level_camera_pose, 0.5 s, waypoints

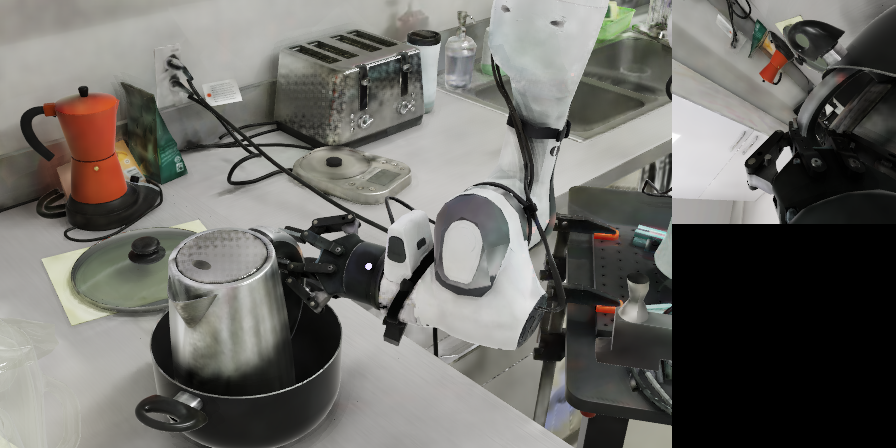R -71 563 924, -85 4 53, -39 63 -67, 33. Camera 751, 0 50 87, 100 0 0
R482641481415504553461563433033

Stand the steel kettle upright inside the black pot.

R482644481415503553460563433000
